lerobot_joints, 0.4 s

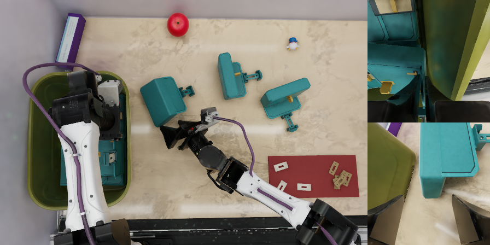R joints 55 135 86 33 18 46, 392 202 78, 77 56 -29, 29 -72 -63, 75. L joints 12 118 108 -80 8 12, 356 364 138, 1 -13 -99, -1 -99 13, 3. Camera 307 199 870, 12 -4 -99, -1 -100 4
{"right_j1.pos": 54.7, "right_j2.pos": 135.3, "right_j3.pos": 86.2, "right_j4.pos": 32.5, "right_j5.pos": 18.1, "right_j6.pos": 46.1, "right_grip.pos": 87, "left_j1.pos": 11.8, "left_j2.pos": 118.0, "left_j3.pos": 107.8, "left_j4.pos": -80.0, "left_j5.pos": 7.9, "left_j6.pos": 12.3, "left_grip.pos": 3}

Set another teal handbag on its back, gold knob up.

{"right_j1.pos": 54.7, "right_j2.pos": 135.3, "right_j3.pos": 86.2, "right_j4.pos": 32.5, "right_j5.pos": 18.1, "right_j6.pos": 46.1, "right_grip.pos": 87, "left_j1.pos": 11.9, "left_j2.pos": 117.8, "left_j3.pos": 107.5, "left_j4.pos": -85.1, "left_j5.pos": 7.3, "left_j6.pos": 10.9, "left_grip.pos": 0}
